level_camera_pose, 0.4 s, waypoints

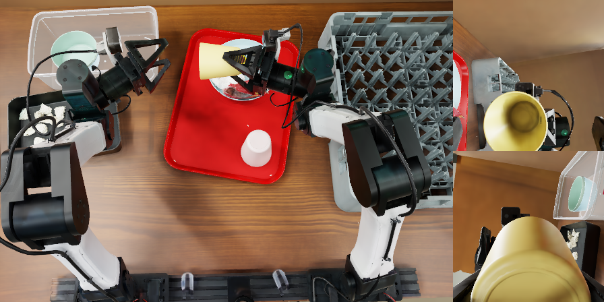R 8 709 435, -95 -2 30, 2 99 15, 64. L -131 686 442, 81 -1 59, 9 -99 -14, 93. Camera 914, 0 95 32, 100 0 0
R502677359405498530502599515064 L467671360581499559509401486093

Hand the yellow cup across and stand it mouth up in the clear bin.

R501680357404499528501600505023 L473681360583501556499400502094
